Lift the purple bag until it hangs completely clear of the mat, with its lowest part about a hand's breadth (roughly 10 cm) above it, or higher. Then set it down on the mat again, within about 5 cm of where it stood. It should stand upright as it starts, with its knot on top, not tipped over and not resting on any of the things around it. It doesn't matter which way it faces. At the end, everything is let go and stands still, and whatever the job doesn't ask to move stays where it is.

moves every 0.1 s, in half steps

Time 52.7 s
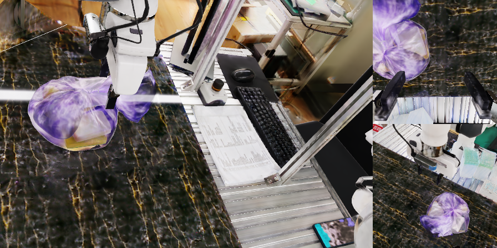C544 R503628380499600502530502405082e397523344

R490500524
R480502545500504500500
R470506566
R471510565
R476510558499502499500
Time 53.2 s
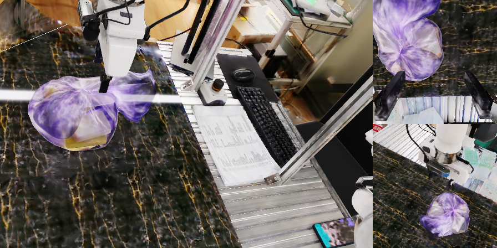C544 R497629393499600502529502404082e397523346

R476518558499504499500
R476526558
R478528555499504499500
R481536549
R483544545
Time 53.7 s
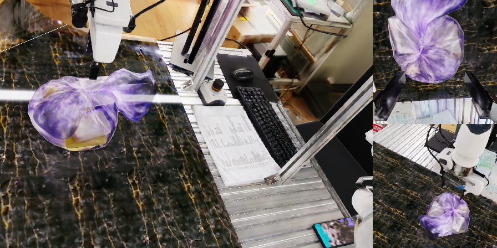C544 R491636407499600501526501403082e399524349

R484548541500502497500
R488552531500504497500
R494548520
R497548514
R498538513
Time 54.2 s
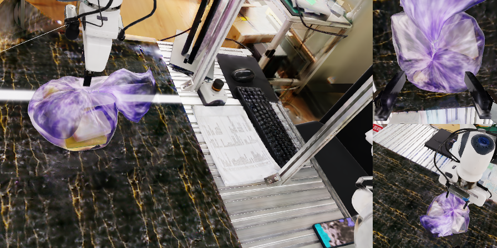C544 R488649414499600501524501403082e406526354

R497522508
R499516504499502499500
R501518501
R500520503
R501518501
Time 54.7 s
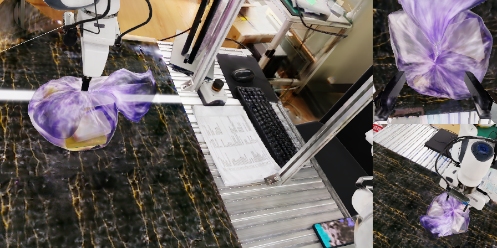C544 R488654414500600500524500403082e409527355

R501514501500502500500
R501514501
R501516501
R501510501
R501504501
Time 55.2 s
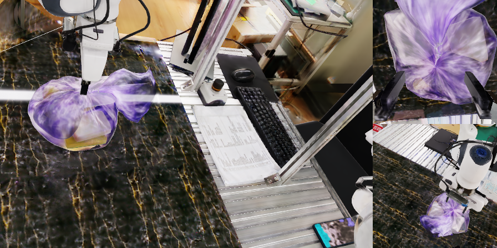C544 R488657415499600500523500403082e411528356

hold
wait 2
R501530499
R500560497
R501566499
R503546500
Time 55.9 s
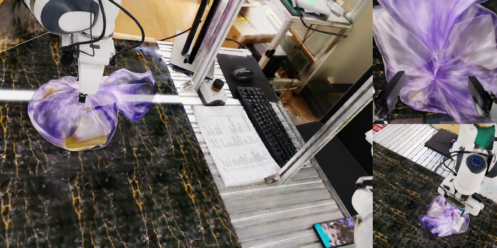C544 R488667414499600500523500403082e416531359

R501510501499502499460
R500502500499502499460
R500500500500500500460
R501500499500500500460
R501500499500500500463
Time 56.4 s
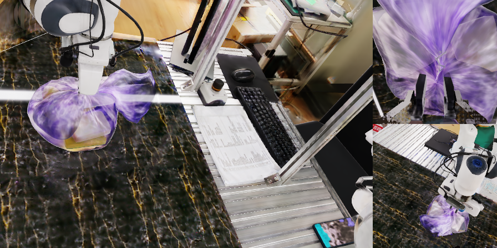C544 R488668415500600500522500402017e416531359

R501500499500500500479
R500500500500500500487
R500500500500500500487
R500500500500500500487
R500466500
R500432500
R499390499
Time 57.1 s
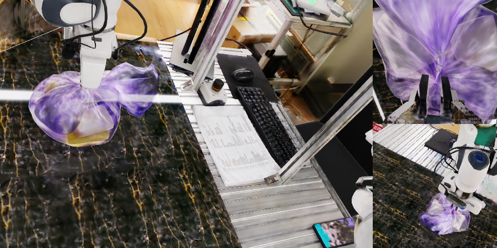C544 R489659414501600500522500402013e412529357

R494378500
R496382501
R497386500
R499434499
R499480499
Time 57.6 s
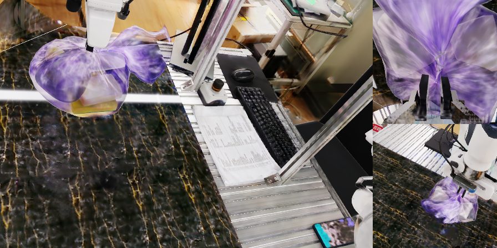C544 R488634414500600500522500402013e399524350

R500512500
R501506501
R500492500
R497494500
hold
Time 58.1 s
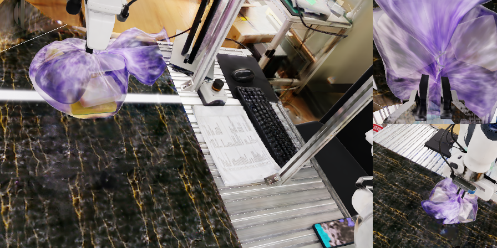C544 R488635415500600500522500403013e399524351

hold
hold
R500532500
R500562500
R501580501
R504574501
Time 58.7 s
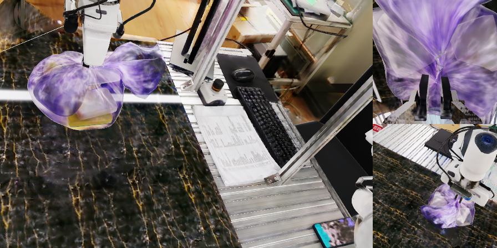C544 R488647414499600500522500403013e405526354

R503566500
R501572499
R503552500
R504544501
R503546500
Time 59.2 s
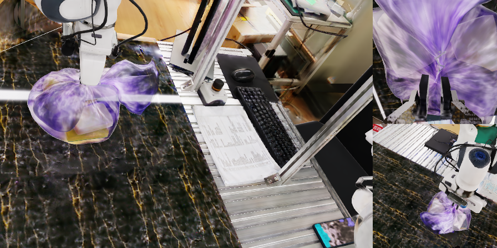C544 R488661414499600500522500402013e413529357

R501550499
R503538500
R503508500
R501500501
R501502499500500500528
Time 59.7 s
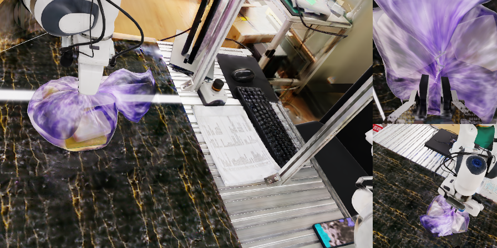C544 R488668415500600500522500402013e417531359

R501500499500500500528
R500500500500500500521
hold
hold
hold
hold
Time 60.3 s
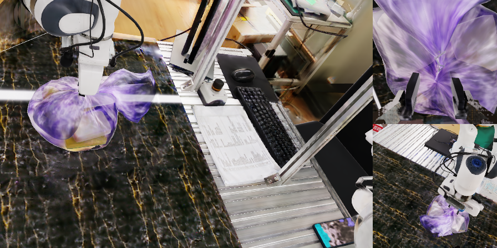C544 R488668415500600500522500402039e416531359

R500474500500500500521
R500446500500500500521
R499406499500500500532
R496390499500500500522
R496394499500500500512
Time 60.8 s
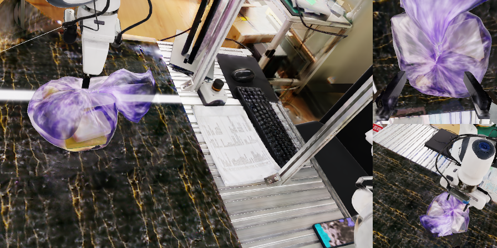C544 R488649415501600501522500402080e407527354

R497404497
R499450499
R499486499
R499512499
R503506500
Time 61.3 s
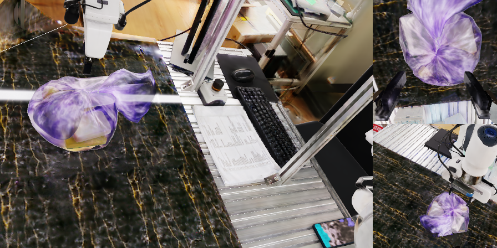C544 R488640415500600501522501402080e401525352

hold
hold
hold
hold
hold
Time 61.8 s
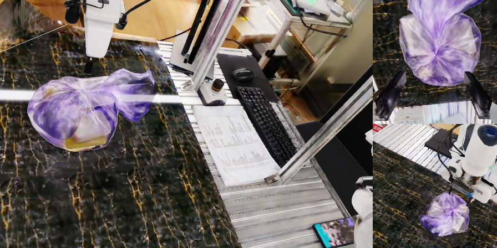C544 R488640415500600500522500402080e401525352

hold
hold
hold
hold
hold
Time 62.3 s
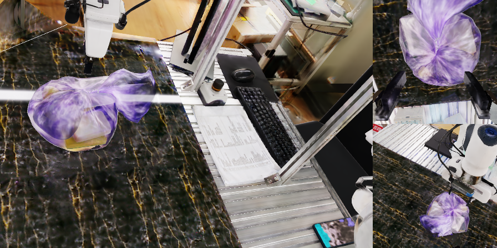C544 R488640415500600500522500402080e401525352

hold
hold
hold
hold
hold
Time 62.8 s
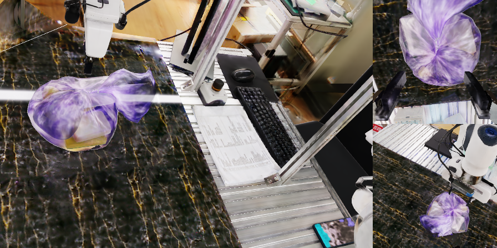C544 R488640415500600500522500402080e401525352

done
